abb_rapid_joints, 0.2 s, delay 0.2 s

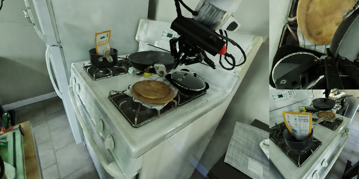R joints -26 21 9 -89 21 104 -42, 642 -114 164, 5 41 -91, -30 87 38, 6. Camera 227 -390 341, 53 66 -53, 79 -61 4
MoveAbsJ [-26.4,21.1,8.9,-88.5,21.1,103.7,-42.1], vmax, fine, tool0;
g_MoveTo 5.9;

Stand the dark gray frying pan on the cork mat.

MoveAbsJ [-29.8,24.1,7.5,-93.4,22.7,107.8,-50.7], vmax, fine, tool0;
g_MoveTo 0.0;
